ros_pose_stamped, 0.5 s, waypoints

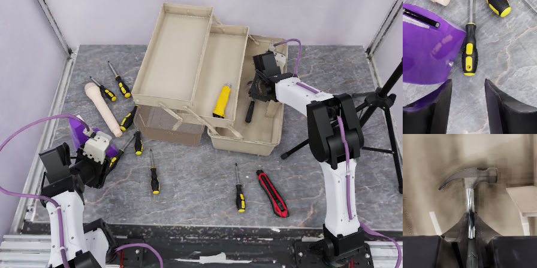R 524 -128 32, 65 3 -76, -24 -94 -24, 8. L 225 340 77, 73 -23 -64, -42 -90 -15, 38. Camera -169 17 962, 50 3 -87, 2 -100 -3
right_pose: {position: {x: 0.5236, y: -0.1282, z: 0.0319}, orientation: {x: -0.926, y: 0.154, z: -0.337, w: 0.071}}
right_gripper: {position: 0.0085}
left_pose: {position: {x: 0.2248, y: 0.3396, z: 0.0771}, orientation: {x: 0.878, y: -0.227, z: 0.422, w: 0.024}}
left_gripper: {position: 0.0381}

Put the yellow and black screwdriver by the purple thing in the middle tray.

right_pose: {position: {x: 0.5392, y: -0.1132, z: 0.0337}, orientation: {x: -0.909, y: 0.165, z: -0.372, w: 0.088}}
right_gripper: {position: 0.0000}
left_gripper: {position: 0.0374}
